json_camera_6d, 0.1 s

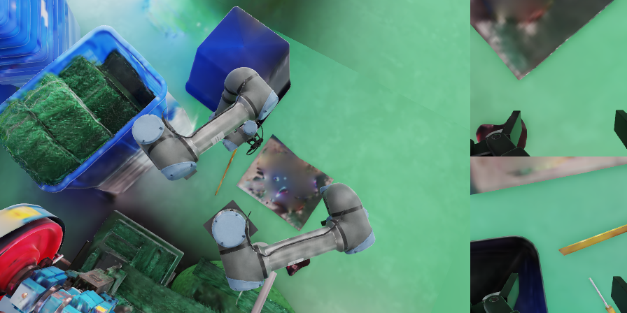R 63 -108 1822, -4 13 99, -73 67 -12, 87. L 540 378 1728, -23 31 92, 94 -17 29, 88. Camera 1959, 0 -21 -98
{"right": {"position": [0.063, -0.108, 1.822], "rotation": [0.680, 0.730, -0.069, -0.732, 0.670, -0.120], "gripper": 0.087}, "left": {"position": [0.540, 0.378, 1.728], "rotation": [-0.252, -0.934, 0.253, 0.940, -0.174, 0.295], "gripper": 0.088}}

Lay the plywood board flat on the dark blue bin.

{"right": {"position": [0.086, -0.080, 1.890], "rotation": [0.540, 0.826, -0.163, -0.836, 0.549, 0.012], "gripper": 0.087}, "left": {"position": [0.560, 0.371, 1.795], "rotation": [-0.425, -0.882, 0.204, 0.889, -0.365, 0.276], "gripper": 0.088}}
